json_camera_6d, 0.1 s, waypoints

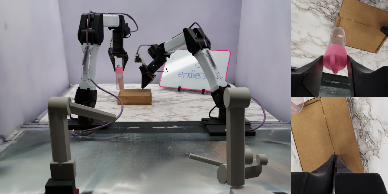R -15 -67 1514, -72 66 23, 25 -6 97, 0. L -144 -158 1433, -7 84 53, 96 -9 27, 42. Camera 461, 0 -96 -29
{"right": {"position": [-0.015, -0.067, 1.514], "rotation": [-0.648, -0.752, 0.117, 0.248, -0.063, 0.967], "gripper": 0.000}, "left": {"position": [-0.144, -0.158, 1.433], "rotation": [-0.280, -0.532, 0.800, 0.957, -0.093, 0.273], "gripper": 0.042}}

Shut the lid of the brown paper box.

{"right": {"position": [-0.019, -0.093, 1.523], "rotation": [-0.624, -0.774, -0.112, 0.045, -0.178, 0.983], "gripper": 0.000}, "left": {"position": [-0.110, -0.146, 1.434], "rotation": [-0.303, -0.516, 0.801, 0.945, -0.057, 0.321], "gripper": 0.000}}
